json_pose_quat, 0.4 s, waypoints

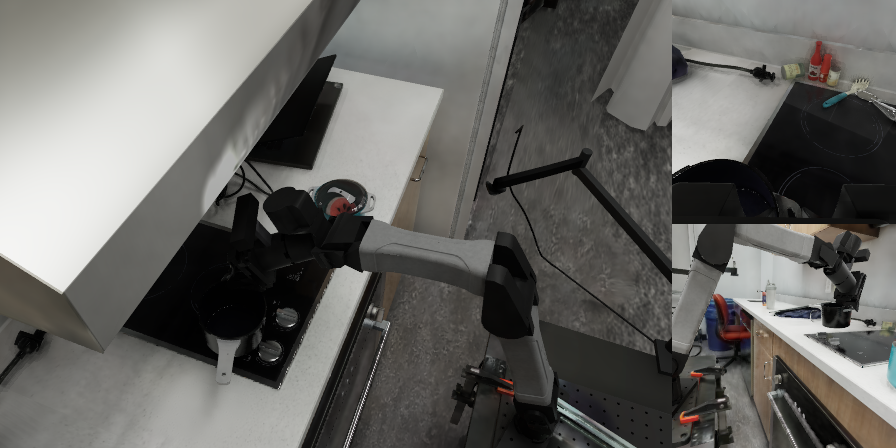R 539 198 122, 73 53 -43, 60 -80 4, 21. Camera 68 515 883, 40 -52 -75, -79 -61 0
{"arm": {"position": [0.539, 0.198, 0.122], "rotation": [0.155, -0.798, -0.279, -0.511], "gripper": 0.021}}

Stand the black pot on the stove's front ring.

{"arm": {"position": [0.605, 0.135, 0.109], "rotation": [0.109, -0.830, -0.186, -0.515], "gripper": 0.000}}
